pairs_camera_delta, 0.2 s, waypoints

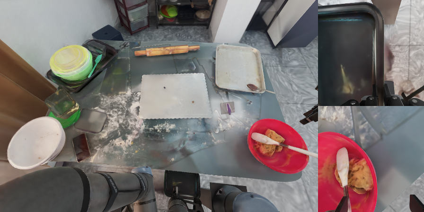R 663 61 640, -29 62 73, 77 -31 56, 87. L 81 448 685, 6 31 95, -8 95 -30, 12. Camera 773, -5 -47 -88

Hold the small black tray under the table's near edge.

R: position x=+0 y=+0 z=+0 grip=-1 | L: position x=+0 y=+1 z=+0 rotation rx=+0.0 ry=+0.0 rz=+0.1 grip=-12
